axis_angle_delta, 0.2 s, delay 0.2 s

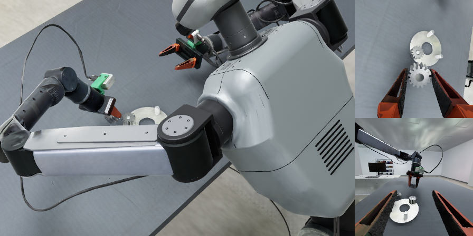R 384 -137 150, 13 97 22, 99 -13 0, 63. L 406 91 89, -16 -49 -85, -93 -20 29, 42. Camera -390 706 1218, 43 -49 -76, -75 -66 0

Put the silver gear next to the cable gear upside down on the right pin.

right position: 0.0 0.0 0.0; gripper: 6.4
left position: 0.4 -1.1 2.8; rotation: -0.72 0.66 0.23 18.0; gripper: 0.0
